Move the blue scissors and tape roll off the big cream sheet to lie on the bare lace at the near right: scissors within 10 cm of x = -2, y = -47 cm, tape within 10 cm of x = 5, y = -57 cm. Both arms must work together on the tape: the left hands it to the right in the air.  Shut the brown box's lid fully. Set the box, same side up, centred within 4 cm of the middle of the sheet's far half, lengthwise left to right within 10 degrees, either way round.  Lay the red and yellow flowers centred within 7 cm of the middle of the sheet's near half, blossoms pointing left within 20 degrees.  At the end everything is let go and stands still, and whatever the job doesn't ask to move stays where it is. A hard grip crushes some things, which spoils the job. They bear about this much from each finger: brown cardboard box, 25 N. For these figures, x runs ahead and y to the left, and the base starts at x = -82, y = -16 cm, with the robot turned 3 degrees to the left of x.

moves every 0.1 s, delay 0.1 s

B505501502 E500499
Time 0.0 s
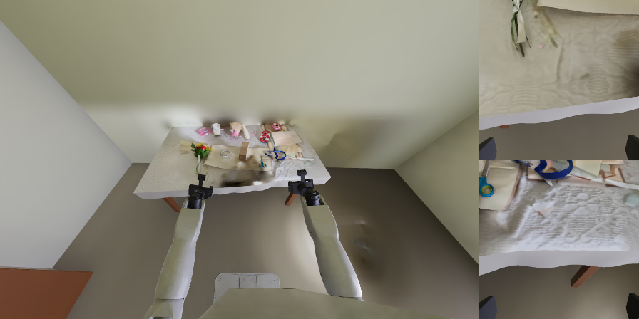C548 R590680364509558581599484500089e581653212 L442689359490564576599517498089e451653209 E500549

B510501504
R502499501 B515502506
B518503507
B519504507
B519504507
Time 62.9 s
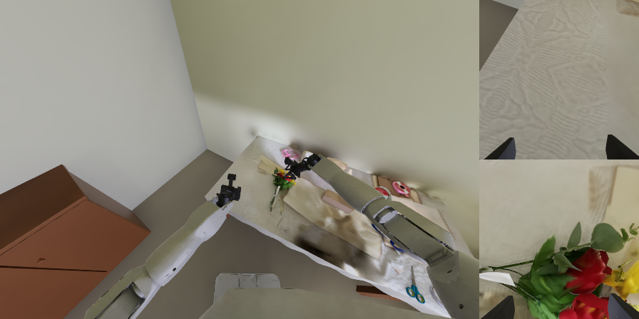C549 R576692380448582522537499593064e624617265 L489684347514571569598499481062e414646225 E500549

B500505502
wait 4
R498500500e500501499
R494500501501501501500e498503499
R487501502502503502500e496505497
R479502503503504504500e494509496
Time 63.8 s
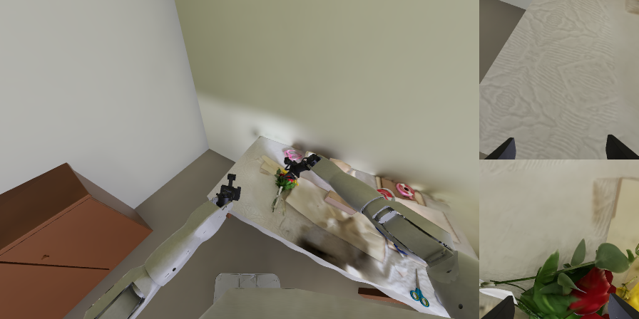C549 R579693385447582522536499593064e628619271 L493685351512571569599499483062e420646227 E500549

R469502503504504506500e490512495
R463501503504505507500e487515493
R460501502504507507500e485518491
R458501502504509508500e484520489
R456500501504510509500e482521487
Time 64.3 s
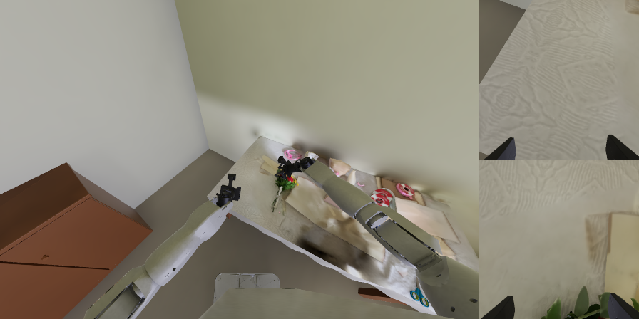C549 R565692388442574534546495589064e624625268 L493685351512571569599499483062e420646227 E500549

R456499499504511510500e480522485
R457498499504512511500e479523483
R460498497503514511500e477524481
R464498496501515510500e476524479
R468497494500516511500e475524477
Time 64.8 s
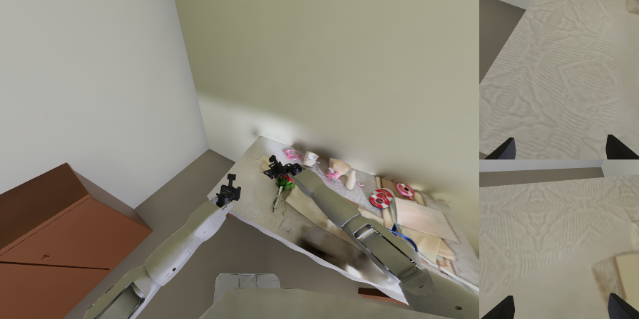C549 R547689391441560553566499575064e614635261 L493685351512571569599499483062e420646227 E500549

R473498493500518511500e474524475
R480499491499519510500e474523472
R485503487496519509500e473522470
R491504484495520509500e472521469
R497505483494520509500e472520468
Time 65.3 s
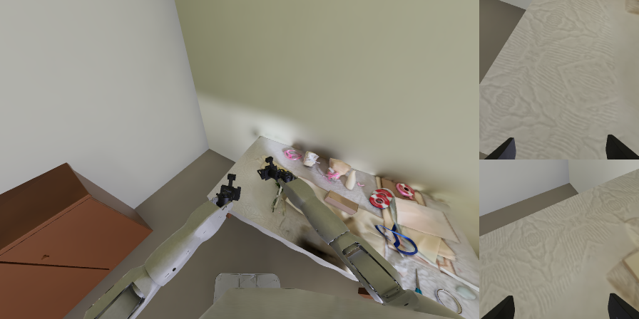C549 R539686389453552571587512548064e603646249 L493685351512571569599499483062e420646227 E500549

R502508479493520508500e472518466
R507512476492520507500e473516466
R510514473491520507500e473514465
R514516470490519506500e473512465
R517517467489519505500e474510465
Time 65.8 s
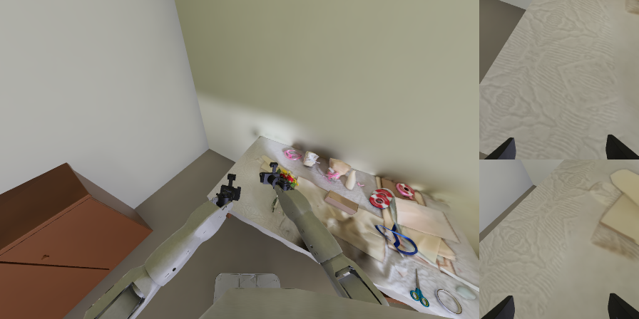C549 R545689380475557578596527512064e590653233 L493685351512571569599499483062e420646227 E500549

R518518464489518504500e475508466
R518519463489517504500e476507467
R519519462489516504500e477505468
R519519461489514503500e479503470
R519517461489513502500e480502472
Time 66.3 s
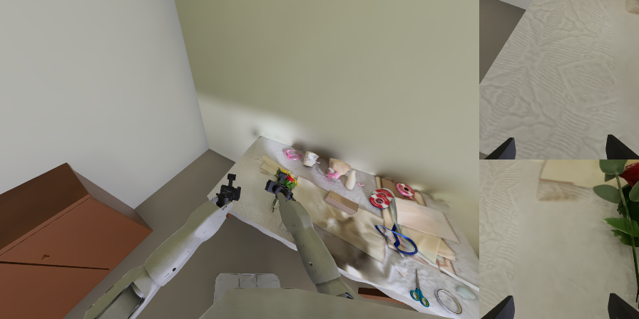C549 R557697364495570571592531477064e579657219 L493685351512571569599499483062e420646227 E500549

R518516462489512502500e482501475
R515515465490511502500e483500477
R513513469492509501500e485500480
R511510473493507501500e488499483
R509508477494506501500e490499486
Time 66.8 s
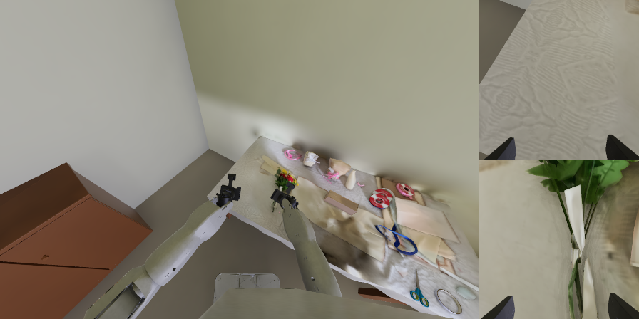C549 R566704348506580559585527455064e572658208 L493685351512571569599499483062e420646227 E500549

R507506483496504500500e493499490
R504503489497503500500e496499494
R501501494e498500497
hold
hold
